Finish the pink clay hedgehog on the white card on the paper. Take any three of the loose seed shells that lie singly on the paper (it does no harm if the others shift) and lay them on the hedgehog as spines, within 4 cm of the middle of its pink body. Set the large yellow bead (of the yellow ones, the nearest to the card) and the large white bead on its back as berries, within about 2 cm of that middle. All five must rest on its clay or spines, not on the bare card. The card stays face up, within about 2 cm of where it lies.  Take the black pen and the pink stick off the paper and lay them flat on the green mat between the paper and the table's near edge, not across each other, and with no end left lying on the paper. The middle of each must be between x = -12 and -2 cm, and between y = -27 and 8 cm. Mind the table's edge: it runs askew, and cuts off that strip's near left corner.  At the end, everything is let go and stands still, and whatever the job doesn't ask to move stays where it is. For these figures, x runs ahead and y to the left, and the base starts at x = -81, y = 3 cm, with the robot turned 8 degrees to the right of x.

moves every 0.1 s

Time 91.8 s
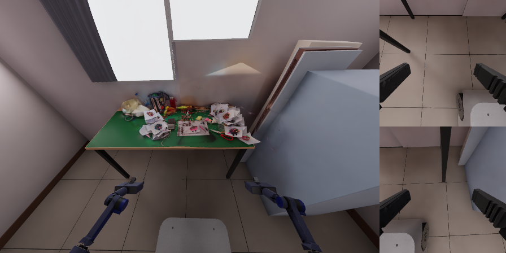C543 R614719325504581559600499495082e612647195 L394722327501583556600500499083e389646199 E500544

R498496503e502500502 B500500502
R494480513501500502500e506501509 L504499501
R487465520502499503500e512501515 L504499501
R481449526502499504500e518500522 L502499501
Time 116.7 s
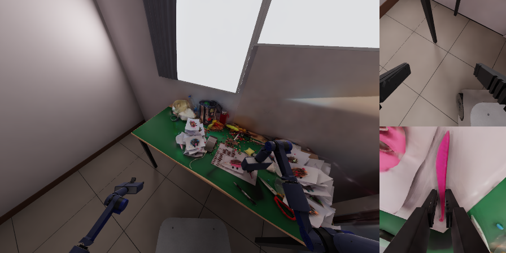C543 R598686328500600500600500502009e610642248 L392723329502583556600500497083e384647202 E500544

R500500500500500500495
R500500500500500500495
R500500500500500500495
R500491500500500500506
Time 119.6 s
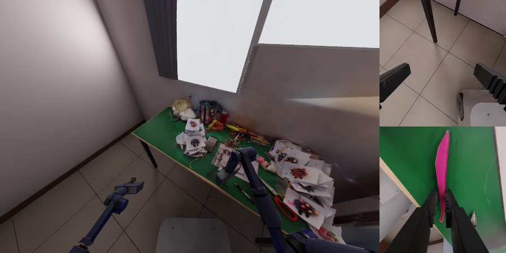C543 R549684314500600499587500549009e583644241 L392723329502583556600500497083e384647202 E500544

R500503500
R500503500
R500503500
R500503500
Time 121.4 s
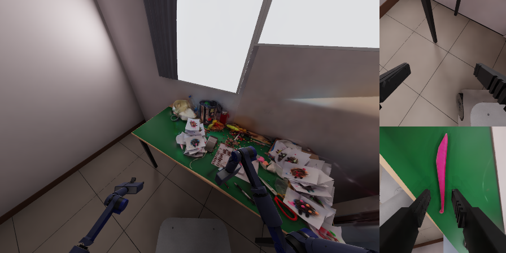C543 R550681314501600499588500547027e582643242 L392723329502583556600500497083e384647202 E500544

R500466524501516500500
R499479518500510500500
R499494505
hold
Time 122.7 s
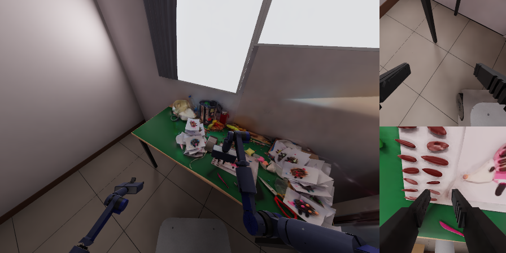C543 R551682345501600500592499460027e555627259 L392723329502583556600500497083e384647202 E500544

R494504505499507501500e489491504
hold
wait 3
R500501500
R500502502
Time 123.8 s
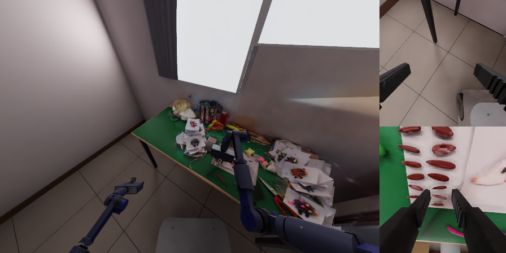C543 R550683346500600500590500456027e553625261 L392723329502583556600500497083e384647202 E500544

R500502503e508502504
R500502502
R499502502
hold
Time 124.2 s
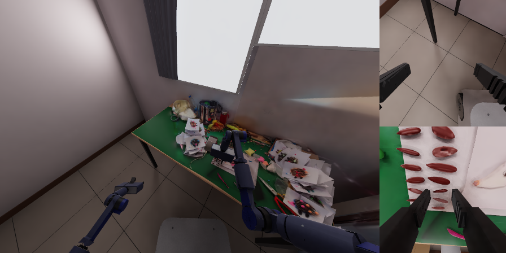C543 R550684347500600499590500456027e555625262 L392723329502583556600500497083e384647202 E500544

R500502501
R500502500
R500503500
R500503500
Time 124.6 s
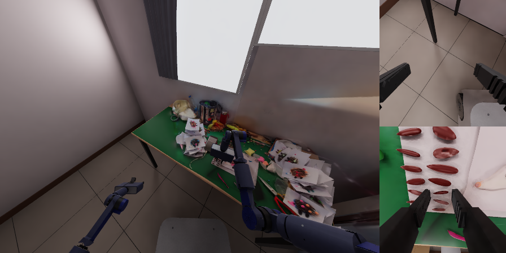C543 R550685348500600500590500456027e555625262 L392723329502583556600500497083e384647202 E500544

R500503500
R500503500
R500503500
R500504500e506502502
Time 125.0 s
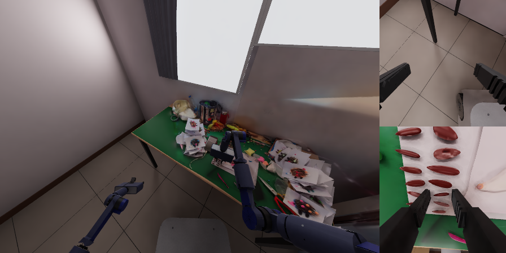C543 R550686348500600500590500456027e555625262 L392723329502583556600500497083e384647202 E500544

R500504500e506502502
R501503500
R500500500
hold
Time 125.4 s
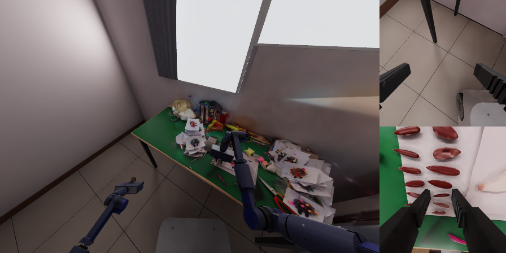C543 R550686348500600500590500457027e556626262 L392723329502583556600500497083e384647202 E500544

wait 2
R500500500500500500495
R500500500500500500495
R500500500500500500495
R500500500500500500495
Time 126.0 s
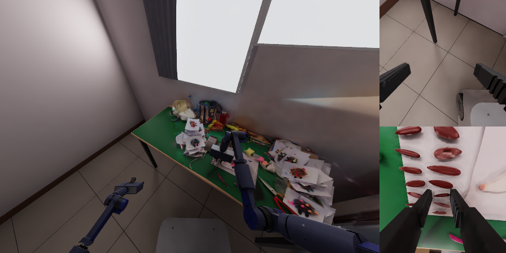C543 R549686348500600500590500457022e556626262 L392723329502583556600500497083e384647202 E500544

R500500500500500500495
R500500500500500500495
R500500500500500500495
R500500500500500500495
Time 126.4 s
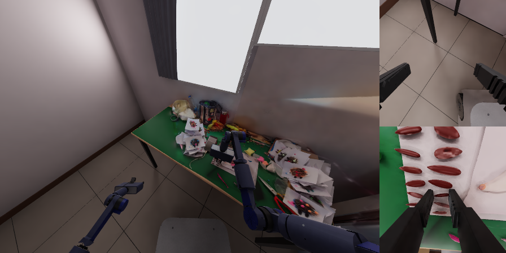C543 R549686348500600500590500457019e556626262 L392723329502583556600500497083e384647202 E500544

R500500500500500500495
R500500500500500500509
R500491500
R500482500
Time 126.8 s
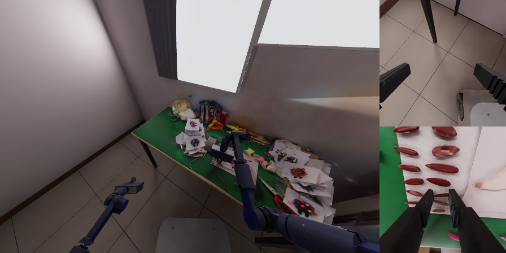C543 R550685347500600499590500456019e557626262 L392723329502583556600500497083e384647202 E500544

R512472498500497500500
R523466495500493500500
R516480497500496500500
R505495500
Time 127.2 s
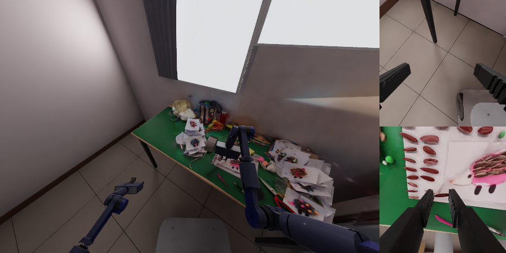C543 R556675346500600500592499462019e559627263 L392723329502583556600500497083e384647201 E500544

hold
hold
R514505497500498500500e512508497
R544515491500493500500e538523493
R566520484500489500500e558531488
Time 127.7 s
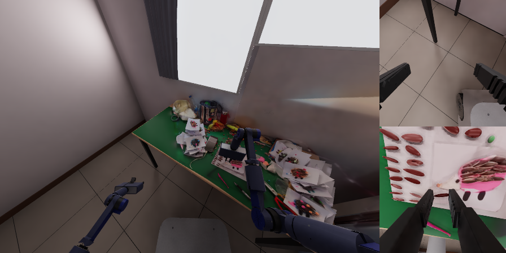C543 R567678343500600500595500469019e567631261 L392723329502583556600500497083e384647202 E500544

R557515485500490499500e550524488
R527506493500496499500e524510494
R506501499
hold
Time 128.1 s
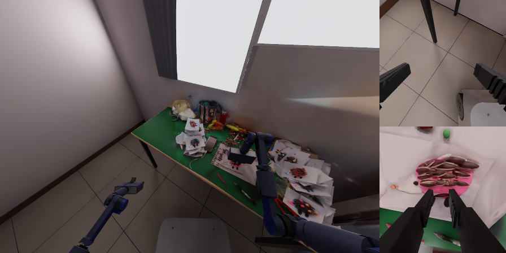C543 R578681340500600499597499474019e578636258 L392723329502583556600500497083e384647202 E500544

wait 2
R499501500
R498501500
R497501500
R497502500
R497502501
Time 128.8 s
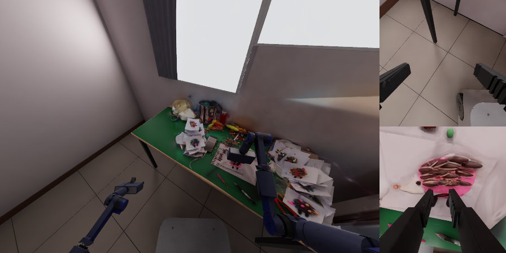C543 R577682340500600499597500474019e578636258 L392723329502583556600500497083e384647202 E500544

R497502501
R498501500
R499501500
R500503500
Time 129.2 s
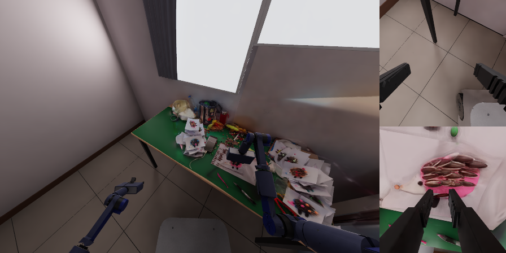C543 R576682340500600499597500474019e577636258 L392723329502583556600500497083e384647202 E500544

R500503500
R500503500
R500503500
hold
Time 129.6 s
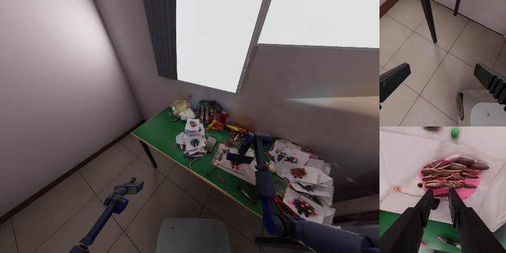C543 R576683340500600500597500475019e577636258 L392723329502583556600500497083e384647202 E500544

hold
hold
hold
R500500500500500500514
R500500500500500500511
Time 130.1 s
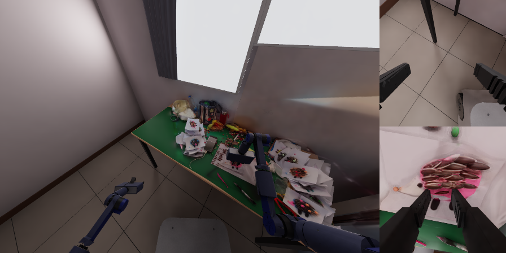C543 R576683340500600500597500474029e577636258 L392723329502583556600500497083e384647202 E500544

hold
hold
hold
hold
R500491500
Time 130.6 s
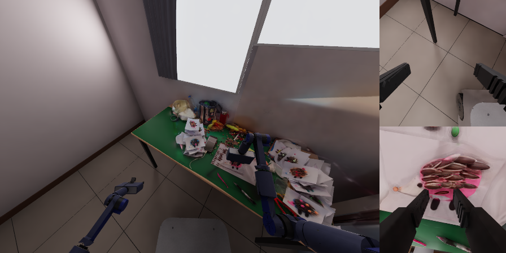C543 R576683340500600499597500474031e577636258 L392723329502583556600500497083e384647202 E500544

R500482500
R488473503500508500500
R476467507500516500500
R482479505500509500500
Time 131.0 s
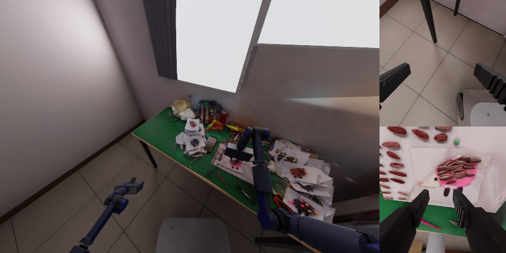C543 R570672342500600500593500462031e572633261 L392723329502583556600500497083e384647202 E500544

R495494501
hold
hold
hold
R495502504500503501500e493497500
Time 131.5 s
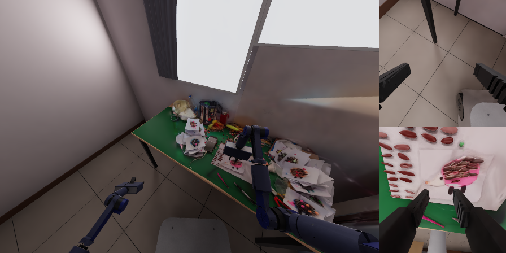C543 R569672342500600500592500461031e569631262 L392723329502583556600500497083e384647202 E500544

R483510512501512501500e475489502
R465518517500520500500e455479502
R448521516499521500500e444469503
R438519512500518500500e444464500
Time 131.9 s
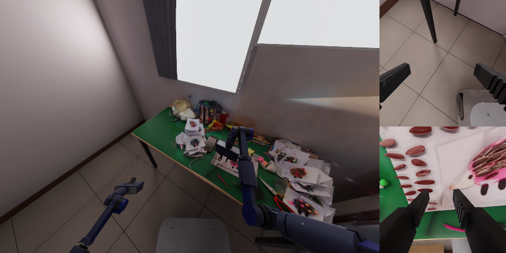C543 R554680349501600499578499437031e554623264 L392723329502583556600500497083e384647201 E500544

R440514505500514501500e453467498
R457507501500507501500e470477498
R482502500e488490499
R496499500
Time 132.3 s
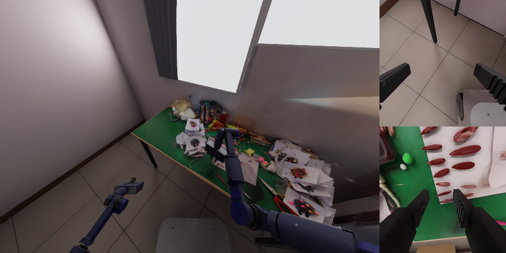C543 R540682350500600500572500430031e542614264 L392723329502583556600500497083e384647202 E500544

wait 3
R501501500
R501502501
R502502502
R502502501e515511503
R502502501500501500500e518512503
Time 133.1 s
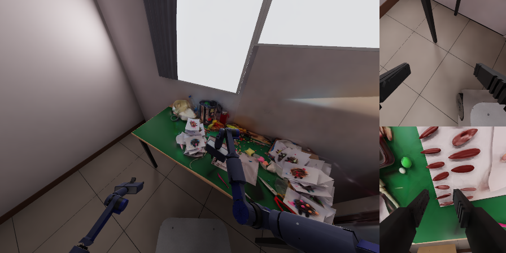C543 R541683351500600500571500429031e545616264 L392723329502583556600500497083e384647202 E500543

R504503501
R503502501
R502502501
R502502501e511506502
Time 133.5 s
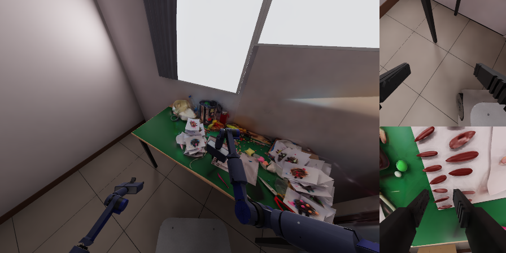C543 R542684351500600499571499429031e547617265 L392723329502583556600500497083e384647202 E500543

R502502501e512507502
R502503501
R500503500
R500503500
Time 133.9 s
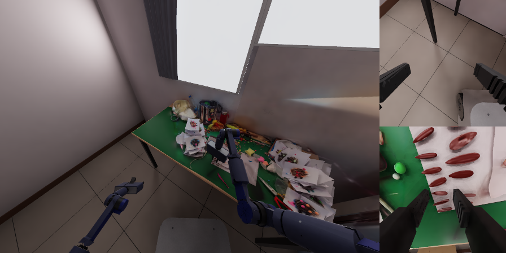C543 R543685351500600499571499429031e550619265 L392723329502583556600500497083e384647202 E500543

R500503500
R500503500e509505501
R500503500e510506501
R502503500
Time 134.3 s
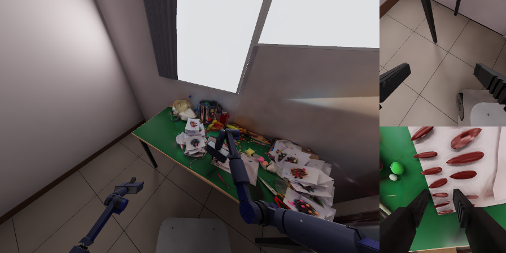C543 R543686351500600499571500429031e552620266 L392723329502583556600500497083e384647202 E500543

R501503500
R500500500
R500500500
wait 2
R500500500500500500495
R500500500500500500495
